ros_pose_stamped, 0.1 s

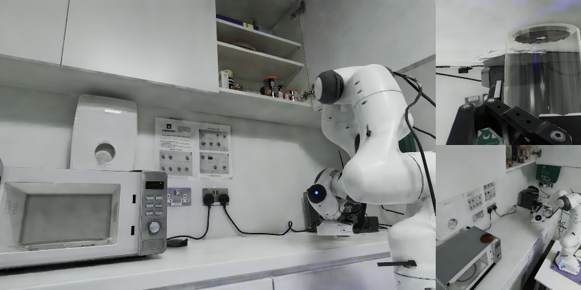R 524 -384 55, 46 -81 -36, 87 49 0, 88. Camera -349 605 119, 88 -40 26, -40 -91 -4
pose: {position: {x: 0.5238, y: -0.3837, z: 0.0548}, orientation: {x: 0.418, y: 0.711, z: -0.286, w: 0.488}}
gripper: {position: 0.0876}

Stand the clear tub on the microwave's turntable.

pose: {position: {x: 0.5258, y: -0.3860, z: 0.0519}, orientation: {x: 0.418, y: 0.713, z: -0.284, w: 0.486}}
